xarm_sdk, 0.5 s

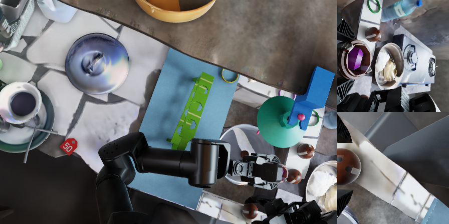R 158 -199 212, -30 39 -87, 80 60 0, 72. L 316 -170 385, 18 -84 -51, -98 -19 -2, 60. Camera 217 299 1380, 16 -7 -98, 33 -94 12
right.set_servo_cartesian([158.0, -198.9, 212.0, 180.0, -29.6, 127.2])
right.set_gripper_position(649)
left.set_servo_cartesian([315.6, -170.0, 385.1, -177.4, -59.0, -81.0])
left.set_gripper_position(538)

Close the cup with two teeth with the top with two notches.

right.set_servo_cartesian([159.2, -198.5, 211.7, 180.0, -29.9, 127.3])
right.set_gripper_position(163)
left.set_servo_cartesian([315.5, -170.0, 385.1, -177.3, -59.0, -81.1])
left.set_gripper_position(168)
